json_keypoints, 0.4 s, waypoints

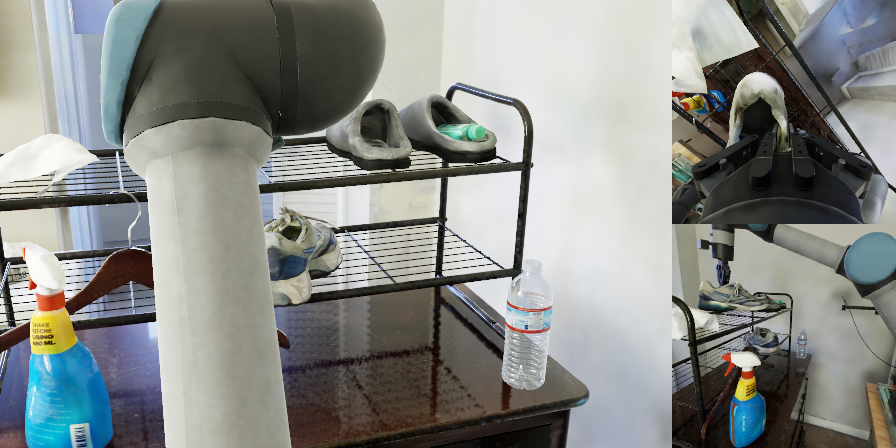R 754 132 423, 13 -6 -99, 80 -59 14, 14. Camera -365 162 588, 92 -21 -32, -22 -98 0
{"arm": {"points": [738.7, 139.2, 541.5, 740.4, 142.5, 420.4, 767.6, 122.3, 425.0]}}

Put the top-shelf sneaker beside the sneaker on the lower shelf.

{"arm": {"points": [739.0, 139.0, 543.4, 746.9, 138.0, 423.3, 762.9, 126.4, 426.1]}}
